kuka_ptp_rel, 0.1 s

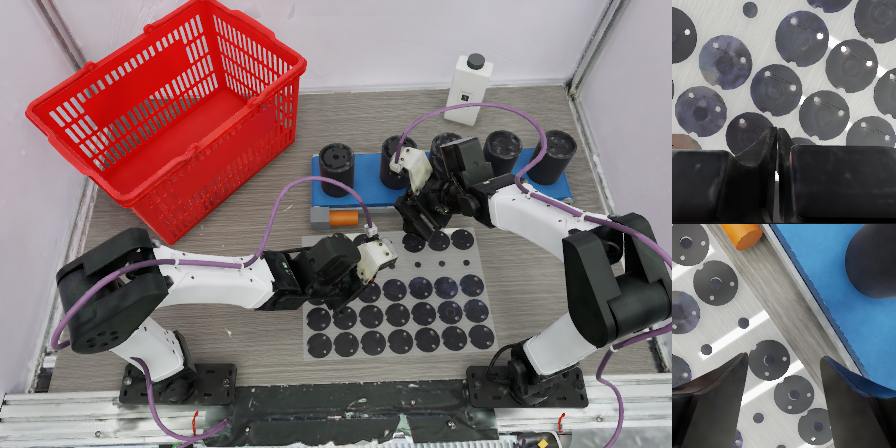R joints 22 87 49 -14 -23 -30, 314 -125 81, 38 57 -73, 86 -51 4, 59. L joints -63 88 39 1 -3 -3, 165 -8 46, 34 -58 -74, -86 -51 0, 0. Camera -201 4 945, 50 3 -87, 1 -100 -2

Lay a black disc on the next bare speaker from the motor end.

R: PTP_REL {A1 0.00, A2 1.32, A3 -0.69, A4 -0.23, A5 0.04, A6 -0.04}
R: GRIP(58.7)
L: PTP_REL {A1 0.03, A2 -0.05, A3 -0.08, A4 -0.01, A5 0.02, A6 0.03}
